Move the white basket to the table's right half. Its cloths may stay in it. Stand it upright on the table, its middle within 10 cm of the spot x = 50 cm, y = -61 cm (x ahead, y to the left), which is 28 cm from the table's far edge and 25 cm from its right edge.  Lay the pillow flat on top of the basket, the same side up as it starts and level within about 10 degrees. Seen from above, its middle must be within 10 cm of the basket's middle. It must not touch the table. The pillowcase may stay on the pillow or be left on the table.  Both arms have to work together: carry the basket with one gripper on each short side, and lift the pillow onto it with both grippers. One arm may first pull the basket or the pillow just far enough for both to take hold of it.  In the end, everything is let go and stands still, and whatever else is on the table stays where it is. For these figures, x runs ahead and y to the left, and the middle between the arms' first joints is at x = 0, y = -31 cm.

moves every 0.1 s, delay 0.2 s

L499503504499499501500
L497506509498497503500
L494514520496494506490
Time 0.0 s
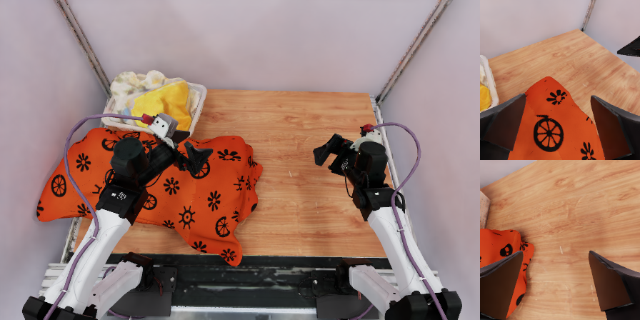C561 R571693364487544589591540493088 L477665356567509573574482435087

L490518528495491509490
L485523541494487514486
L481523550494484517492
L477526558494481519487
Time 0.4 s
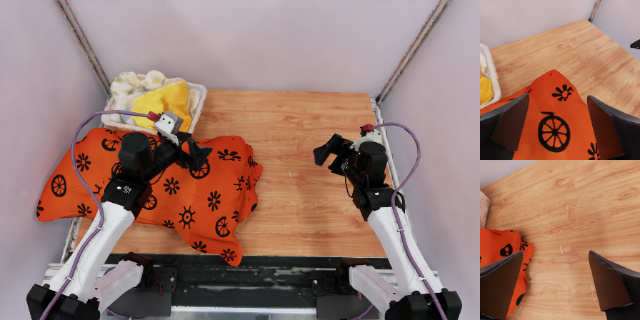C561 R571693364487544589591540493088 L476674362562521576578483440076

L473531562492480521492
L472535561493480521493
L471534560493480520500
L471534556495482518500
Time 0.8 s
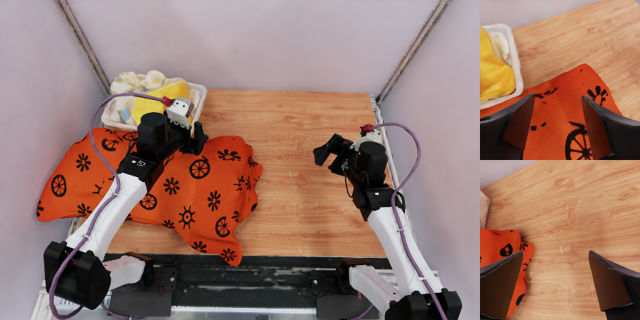C561 R571693364487544589591540493088 L471688382541543581590495457063

L471533554497484516500
L473531550499487513500
L475529547500489510500
L480520543503491507500
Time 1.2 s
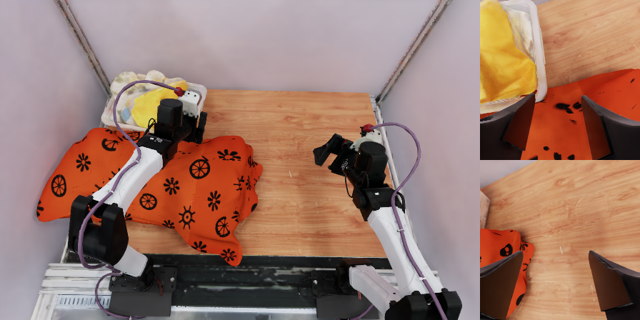C561 R571693364487544589591540493088 L465703394523556580595506468062

L484510541505493505500
L488499534507494503500
L491492529508496502500
L493486522508497501500
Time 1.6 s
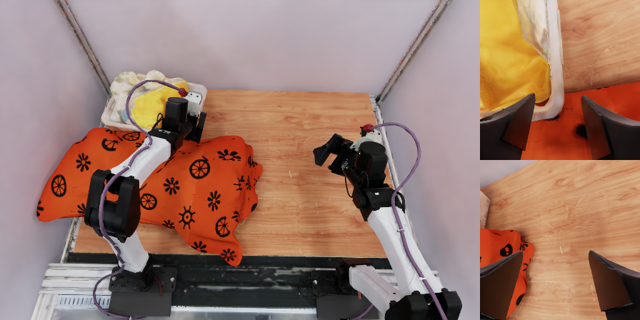C561 R571693364487544589591540493088 L460715403514562578596512474062

L495483518508497500500
L495482516508498500500
L496483515507498499500
L496484514507498499500
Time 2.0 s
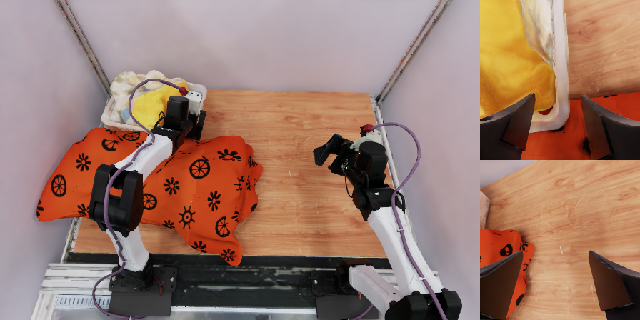C561 R571693364487544589591540493088 L460716405512561579596513475062

L496485513506498499500
L497486512506498499500
L498490508504499500500
L499496504
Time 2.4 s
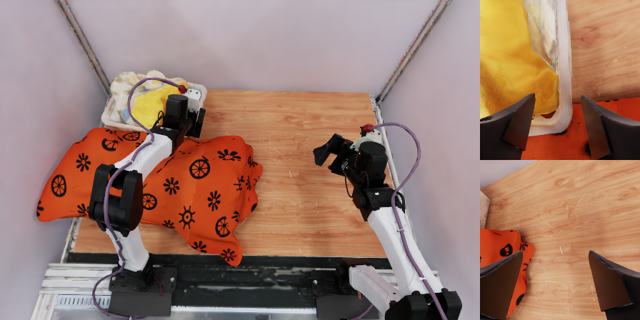C561 R571693364487544589591540493088 L459713407512557581596514477062

hold
L500502499
L500502499
hold
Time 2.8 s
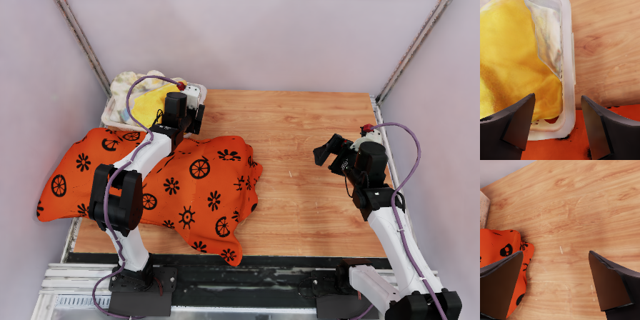C561 R571693364487544589591540493088 L459712409511555583596514477062

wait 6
L502501501499500500495
L505500504499499500495
L509501511499499500491
L513502515499499500494
L516509519
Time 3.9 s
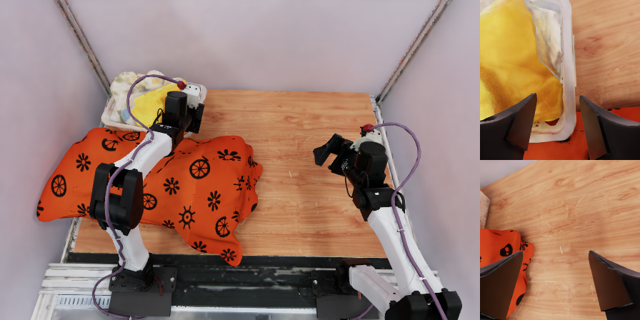C561 R571693364487544589591540493088 L459711411510554583596515478056

L517515520
L517523517497500499500
L516529513497500499500
L512530506
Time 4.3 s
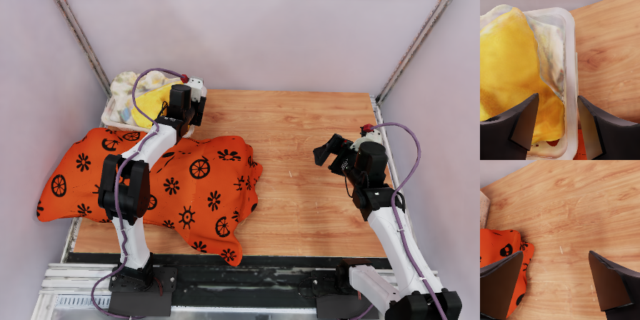C561 R571693364487544589591540493088 L461714419509554583597516479053

L509528503
L506520502
L505516500502499497500
L504514497
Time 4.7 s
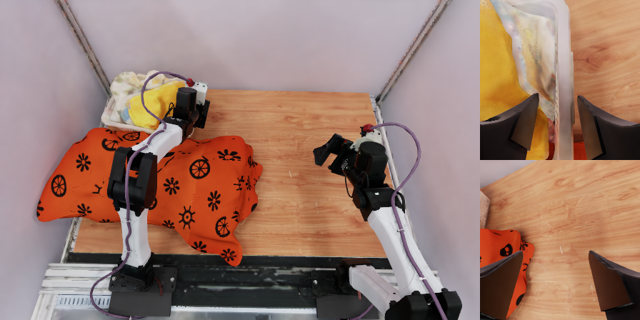C561 R571693364487544589591540493088 L462722422509557582596516479052

L503514495
L504514494
L504514494497500499500
L505514493497500499500
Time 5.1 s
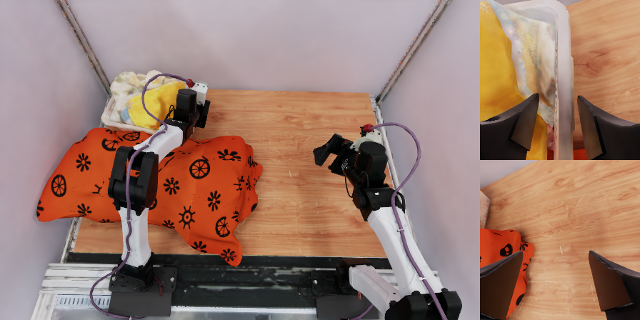C561 R571693364487544589591540493088 L462722422509554584597516479052

L505514493497500499500
L504512493
L502509495
L503503498
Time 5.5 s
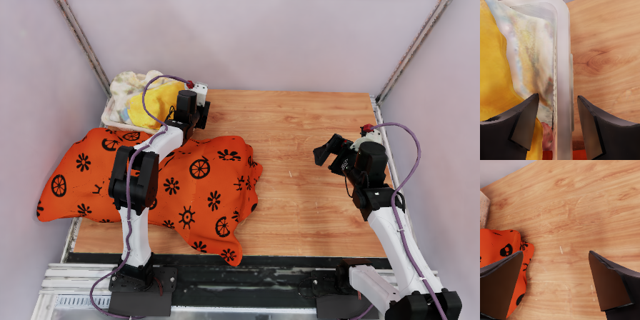C561 R571693364487544589591540493088 L462726421509556583597515479052

L502500499
L502498500
L502498500
L501498501
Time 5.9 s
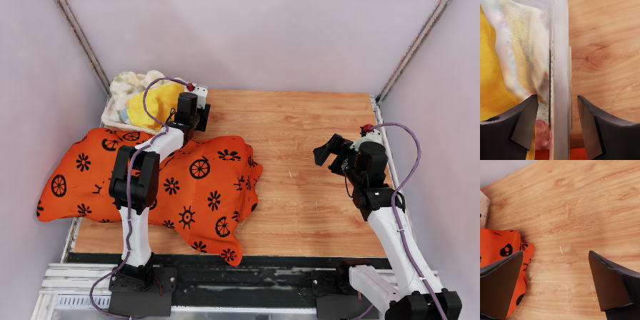C561 R571693364487544589591540493088 L463727421509556582597514480052

L501497501
L500498501
L500498501
L500498501
L500498501
L500498501
L500498501501500500460
L500498501501500500460
L500498501500500500460
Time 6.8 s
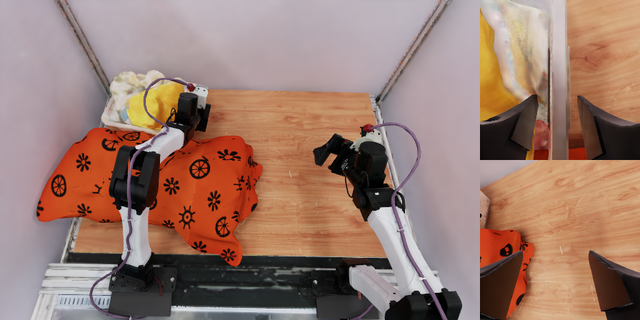C561 R571693364487544589591540493088 L463727421509556582597514479041

L500499500500500499480
L501499500500500498480
L501499500500500498480
L502499502
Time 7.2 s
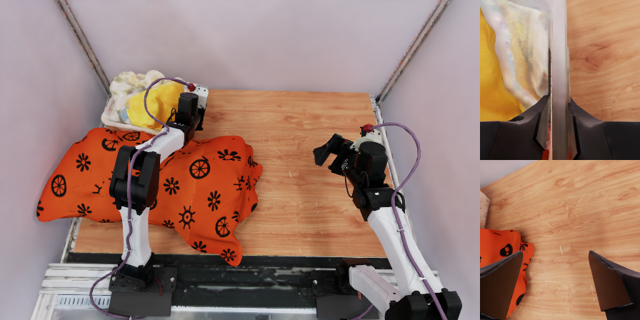C561 R571693364487544589591540493088 L463726421508556583597516480021

L504499505
L509499511500498499490
L513499517500497499490
L520499524500495498490
L527500527499495497490
L536501526499494496490
L543501523499494495490
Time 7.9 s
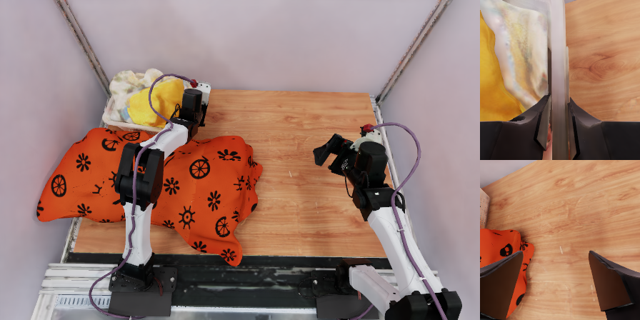C561 R571693364487544589591540493088 L464726428502555583597519485020

L549502515499493495490
L553502508498493494490
L556502499498493494490
L556503492498493493490
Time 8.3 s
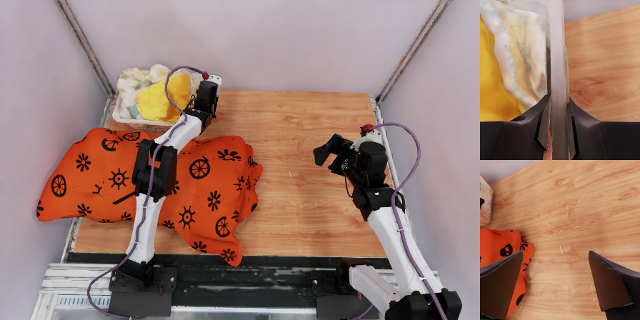C561 R571693364487544589591540493088 L474726436495554584597521493019

L553503486498494493490
L550503484497495493490
L543503484497496493490
L536503485497496493490
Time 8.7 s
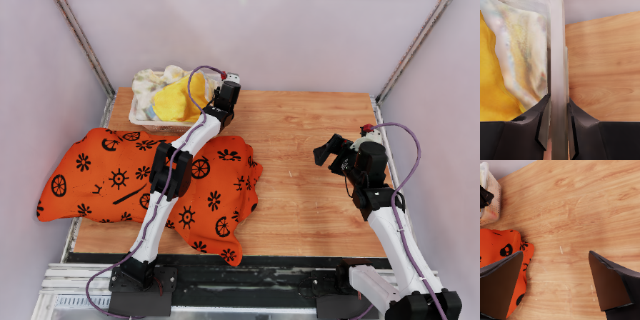C561 R571693364487544589591540493088 L489726435491553584597522496019

L527503487498497493490
L522503489498497493490
L516503492498498493517
L513503495498498493517
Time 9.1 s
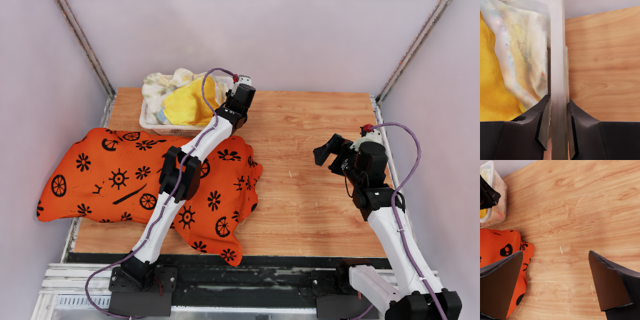C561 R571693364487544589591540493088 L496726432490554584597522498019

L511502496498498493516
L507502496498500497500
L504504495
L504504495
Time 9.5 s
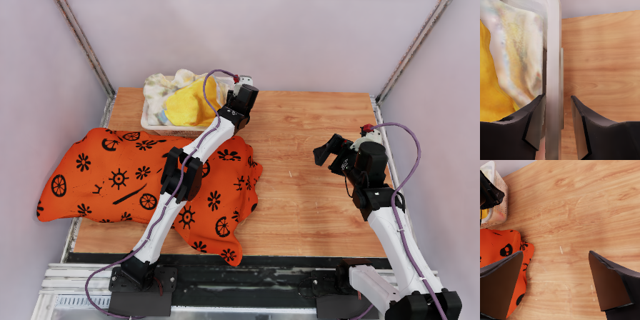C561 R571693364487544589591540493088 L499726432491554584599515500035

L504504496
L503504496
L503503496
L503503497
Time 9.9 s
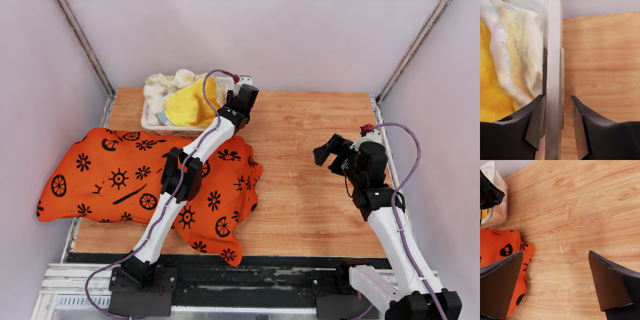C561 R571693364487544589591540493088 L499726431491555583599515501035

L503503497
L503502498
L502502499
L502502499
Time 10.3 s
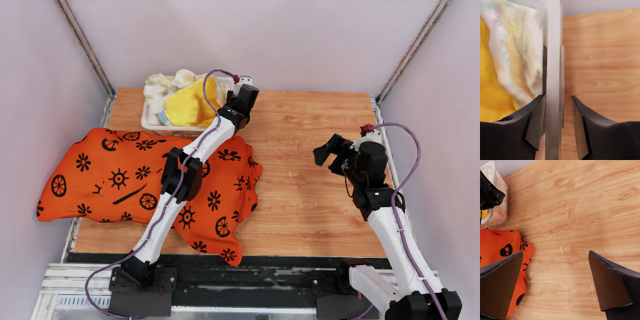C561 R571693364487544589591540493088 L499726431491555583599515500035

L502502499
L501502500
hold
hold
hold
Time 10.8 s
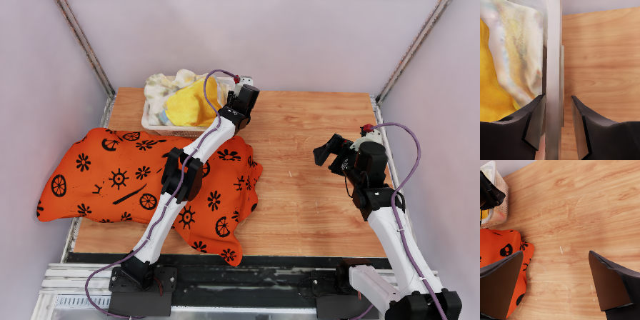C561 R571693364487544589591540493088 L500726431492555583599515500035

L500497500
L500492499501500500500
L501479498503501500500
L502468497505501500500
L502453495508501500500
L501439494510501499500
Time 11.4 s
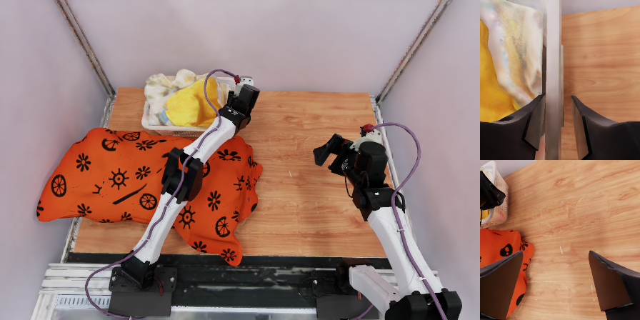C561 R571693364487544589591540493088 L500727430492556583599516499035

R497500502 L498425491512500498512
R494500505 L495411490514499497512
R485501512500500498494 L486406488513498496523
R478501519500500497494 L475407486512497496515
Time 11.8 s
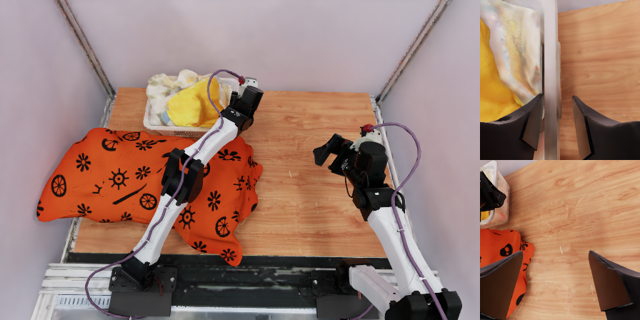C561 R571693364486545588591540494088 L504721426495555583598518495047

R469497530501501496491 L455420486509495495510
R465488539504502496495 L442434485506495495500
R462482546507503496492 L424449489505495492500
R461482548508504496495 L409457497505495489500
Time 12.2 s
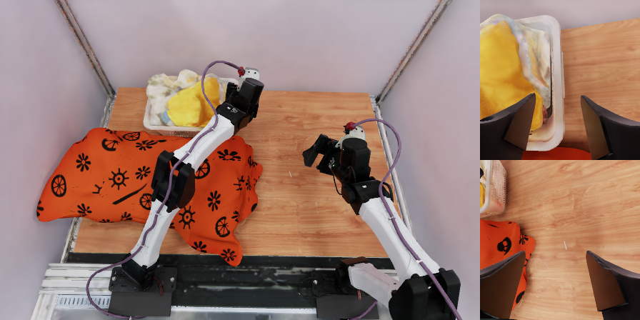C561 R560699368484552584593536496079 L501704419498551586599515493061

R461483548508505496492 L398463502505495486500
R461484547507505496495 L398462504507496485500
R460484547507505496492 L404463503508498484500
R460484546506504496495 L409464500508500484500
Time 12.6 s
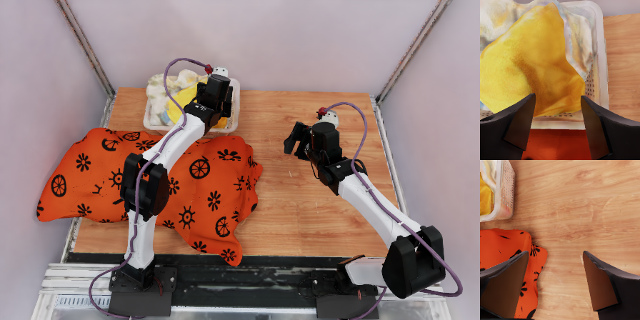C561 R545700380485552584595531499070 L473701417498556583600505498061

R460487545506504497492 L415468499508501485500
R460490543505504496495 L417473498508501487500
R462496540504504496500 L426486496507502490500
R463501537502504496500 L433495495507503492500
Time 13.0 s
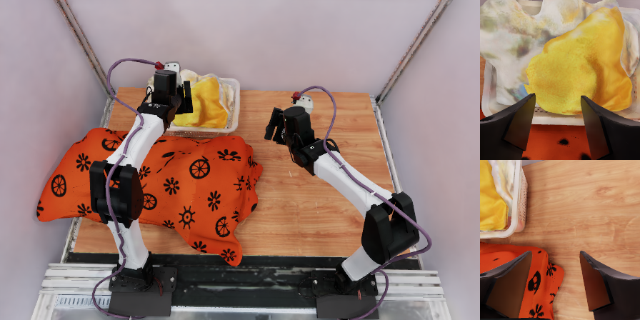C561 R530698393486550586596527500062 L445700416504557582599490503061

R466507533501504496500 L445505494508503495500
R468511531501504496500 L453510495509503498500
R468514529501504496500 L463506497511502500500
R468515528501503496500 L469499501512502502500
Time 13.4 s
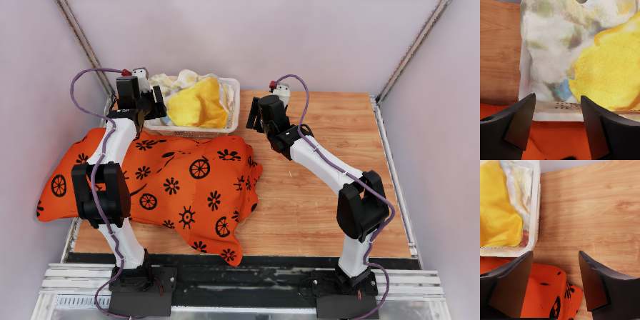C561 R517701404487549586597524501061 L428709413509560580598481503061

R471513526501503497500 L476489504512501502500
R475511523501503497500 L479484506511500503500
R484507517501504497500 L482483505509499503500
R490503512501504498500 L484485503508498503500
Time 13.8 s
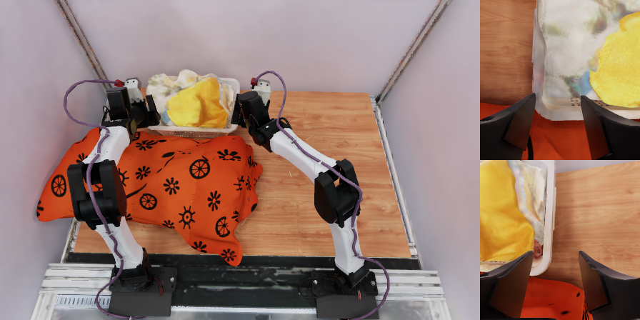C561 R506708412487549586598522502061 L424713413512557582598480499061

R497500506500504498500 L483487501507498502500
R500496504501504499500 L483487501506497502500
R502495503501504499500 L483488500506497502500
R502496503501503499500 L485487500505497502500
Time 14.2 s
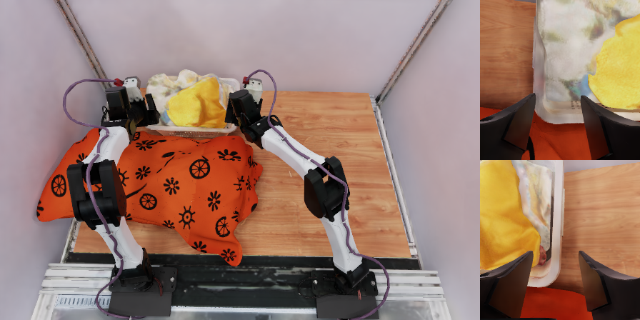C561 R503709415488550586598521502061 L423713413512555583598481499061

R502496503501503499500 L490487500505498502500
R501496503501503499500 L496486501504499502500
R501497503501503499500 L499487501503500501500
L500491500
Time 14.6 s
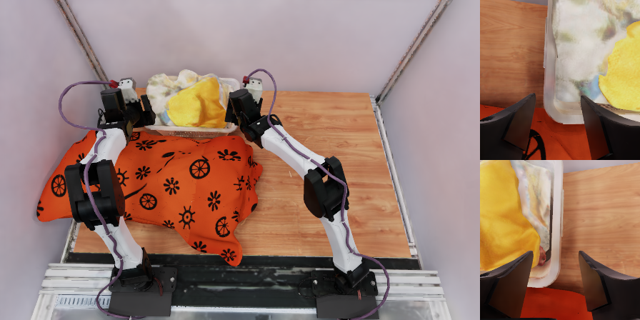C561 R503709415489549586598520500061 L420712413510553584598482500061

R501502500 L500496500
R500502499
hold
hold
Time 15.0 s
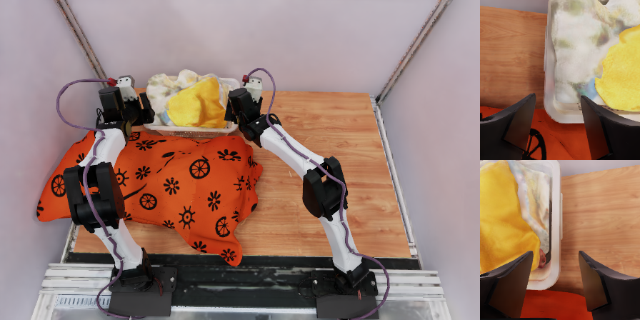C561 R503709415492549587598519499061 L420709413510551585598482499061

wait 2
R499500504 L500502504
R499502508 L500503508
R498506516501500501492 L499506518500500500494
R499511523501501500492 L499513526499501500494
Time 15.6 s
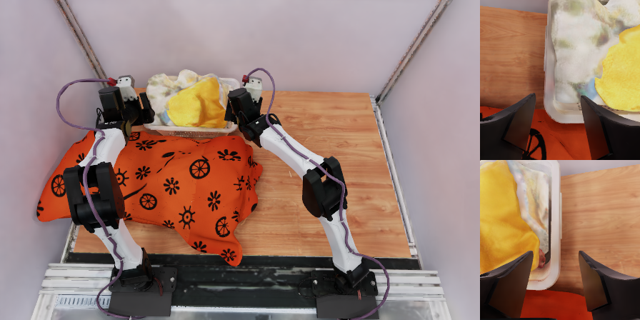C561 R503708416491549587598520499061 L420708414510550586598482499061

R500517527501501500493 L500526532497501500493
R501522528 L500536534495501499500
R506527523 L502542528495502499500
R507528518 L502542522496501500500
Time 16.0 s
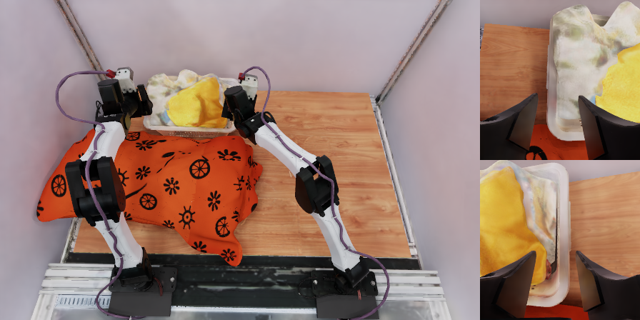C561 R499712423491547588598521498053 L418708423509548587599483499053

R506526511 L504542513496501500500
R501520508 L505539510
R498512507 L504531509
R499510505 L505527508
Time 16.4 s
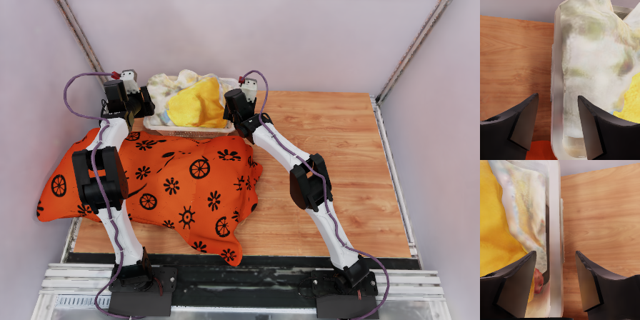C561 R501721426494549587598519496053 L417718427510552585598482500053

R500510503 L506524505
R500511502 L507525503
R501511501 L507525500
R501511501 L507526499497501500500
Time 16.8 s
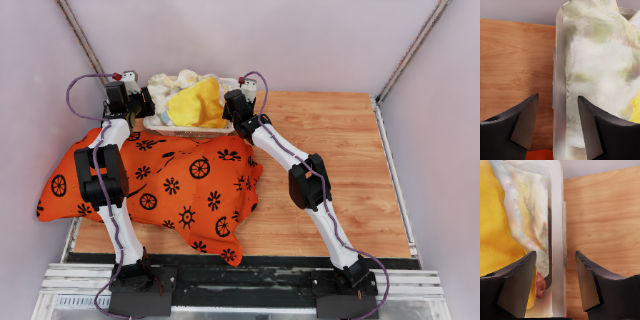C561 R500721427493547588598521497053 L417718429509549587599483499053

R502510502 L507528498496501500500
R502510501 L507527498496501499500
R501509501 L507525498496501500500
R501507500 L504516499
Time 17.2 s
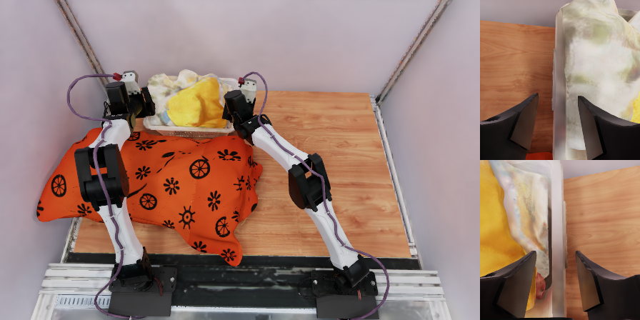C561 R500722427493547588598521497053 L418722429510550586598483499053

R501502501 L501505500
R502499502 L500496502
R502498501 L500495501
R502497501 L500496501
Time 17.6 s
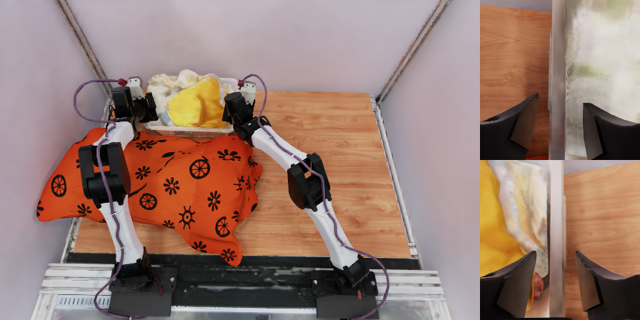C561 R500724427492548587598520498053 L419726428510552585598483499053

R500498500 L500496501
R499498499 L500496500
R499498499 L500496500
R499498499 L500496500
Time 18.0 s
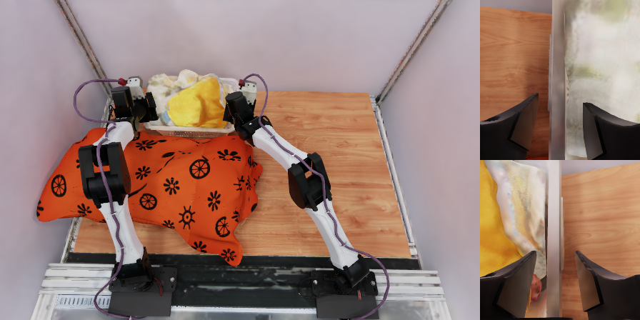C561 R500724427492548588598520498053 L419726428510552585599483499053

R499498499 L500497500
R499498499 L500497500
R499498499 L500497500
R499498499 L500497500
R499498500 L500497500
R500498500 L500497500
R500498500500501500460 L500497500501500500460
R500498500500501500460 L500497500501500500460
R500498500500501500460 L500497500501500500460
R502498500500501499481 L498497500501499500480
R502498501500501499481 L498498500501499500480
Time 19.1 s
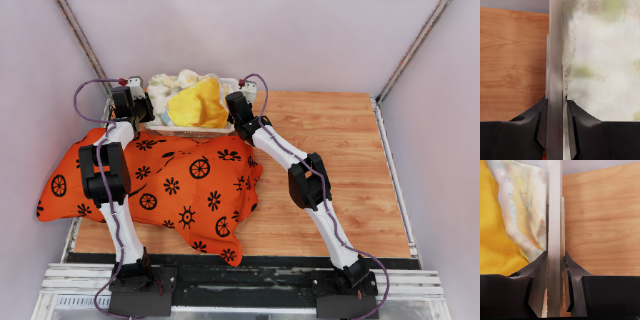C561 R500724427491548587598521498020 L420726428511552585598482498021

R502498501500501499481 L498498500501499500481
R503495501 L499494501
R503492502501501500490 L500491502502500501490
R505484502502501500490 L504483503503501501490
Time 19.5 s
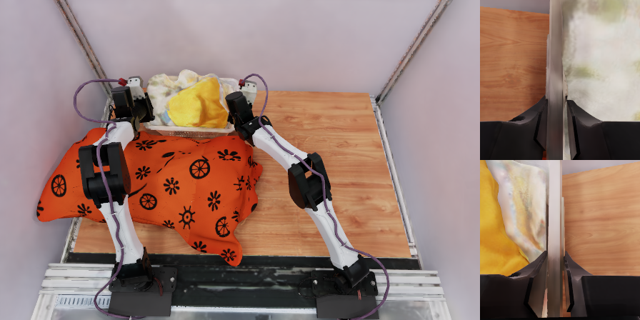C561 R500724427492548587598521498019 L420726428511552585598482498020

R508477502503501500490 L507475504505501501490
R515469502503502500490 L514464505506502501490
R522461501503502500490 L522454505507503502490
R528456499503502499490 L528450504506503501490
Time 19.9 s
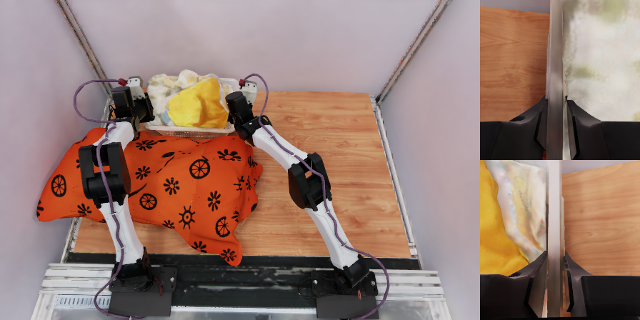C561 R501724427492549587598522497019 L420726428511552585598482499020

R532452498503502499490 L531447504506503501490
R526453499504501498490 L525450504505502501490
R520457500505499499490 L518456503504501501490
R511465501505498499490 L509464502504501501490
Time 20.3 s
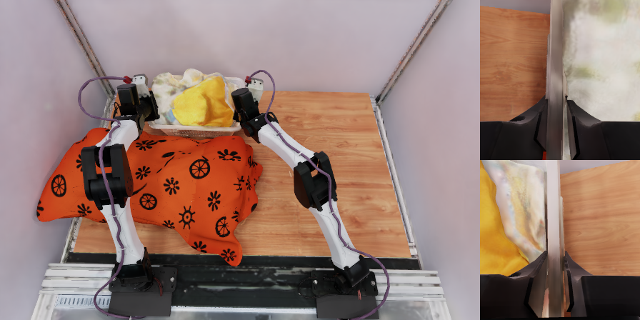C561 R507720426494551586598521494019 L427721427511554584598481499020

R507472500505497498490 L504472501503500501490
R504473501505497498490 L502475502503500501490
R504473501506498498490 L503474504504501501490
R504472502506498498490 L503473505505501502490
